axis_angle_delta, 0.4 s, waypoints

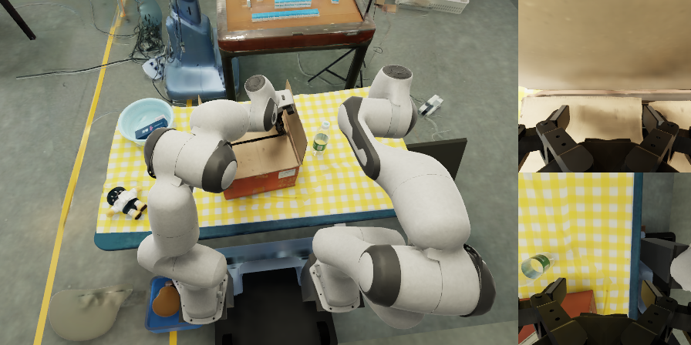R 329 -333 344, -3 0 -100, -100 2 3, 85. L 572 -102 192, 19 -33 -92, -98 -13 -15, 85. Camera -194 36 1192, 48 -2 -88, -8 -100 -1

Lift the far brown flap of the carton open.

right position: 0.0 0.0 0.0
left position: 0.3 0.3 5.3; rotation: 0.18 -0.98 0.00 13.9; gripper: 8.5
